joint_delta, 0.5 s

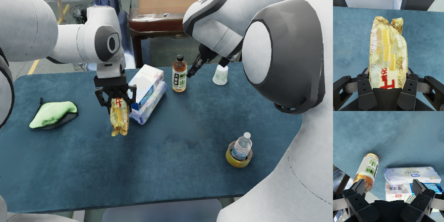R joints 9 7 -8 -127 36 142 52, 589 -183 219, 22 36 -91, -84 54 0, 85. L joints -7 2 -10 -128 -6 112 119, 417 102 200, -34 -1 -94, -5 100 1, 51. Camera -77 -28 799, 62 -4 -78, -8 -100 -1

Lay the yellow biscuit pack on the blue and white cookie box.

R500500500500500500500499 L487613488654555450564500
